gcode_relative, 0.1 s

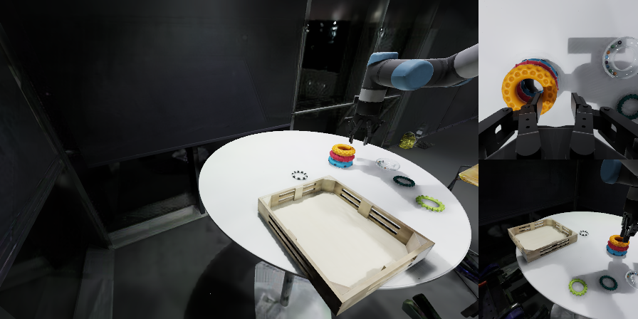R 663 -194 118, -1 0 -100, -82 -58 1, 38. Camera 292 558 430, 76 -43 -49, -50 -87 -2

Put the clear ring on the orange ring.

G91 G1 X0.0 Y0.0 Z0.0 A0.0 B0.0 C0.0 S37.6
